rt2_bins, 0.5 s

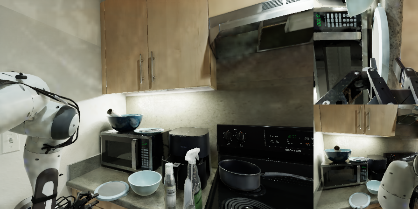R 598 290 8, 97 -26 -1, -1 1 -100, 32. Camera 2 -309 472, 92 39 1, 39 -92 -2

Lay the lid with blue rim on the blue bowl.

0 128 128 128 128 128 127 254
